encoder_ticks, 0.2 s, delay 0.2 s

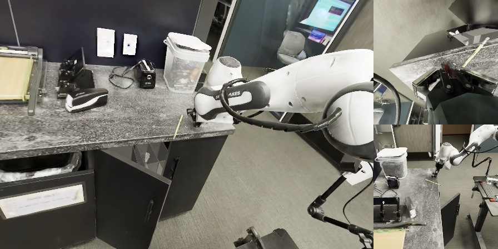R joints -11 47 8 -82 -17 145 18, 796 -70 32, 28 -9 -95, 21 98 -3, 12. Camera 187 360 551, 69 -43 -59, -35 -90 25
1923,2585,2142,1115,1857,3702,2254,12

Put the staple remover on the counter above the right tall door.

1860,2603,2180,1155,1881,3691,2148,0
